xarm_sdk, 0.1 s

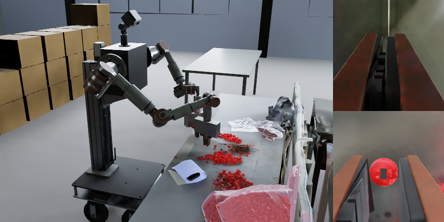R 637 -144 62, 1 7 -100, 95 -33 -1, 12. L 548 -10 41, 4 -12 -99, -79 -61 4, 1. Base. Head 0 50. Camera 953 -1799 866, -30 89 -34, 95 32 0
right.set_servo_cartesian([637.3, -143.8, 61.6, -179.3, -4.2, 70.9])
right.set_gripper_position(144)
left.set_servo_cartesian([548.2, -9.8, 41.4, 177.9, -6.7, -52.2])
left.set_gripper_position(13)
base.move(0.0, 0.0, 0.0)
head.move(0.0, 50.0)

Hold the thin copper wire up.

right.set_servo_cartesian([634.7, -146.3, 76.4, -178.6, -7.6, 72.8])
right.set_gripper_position(0)
left.set_servo_cartesian([551.6, -14.8, 45.5, 177.1, -10.2, -54.9])
left.set_gripper_position(0)
head.move(0.0, 49.9)
